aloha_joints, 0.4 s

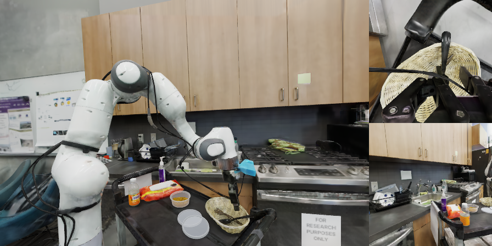R joints -5 17 -30 -130 3 151 -141, 457 -339 106, 3 -16 -99, -96 -26 1, 36. Camera -176 -538 495, 81 58 -4, 58 -81 -5
[-0.084, 0.291, -0.519, -2.262, 0.055, 2.635, -2.463, 0.41]

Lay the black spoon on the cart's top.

[-0.108, 0.298, -0.499, -2.246, 0.075, 2.634, -2.492, 0.41]
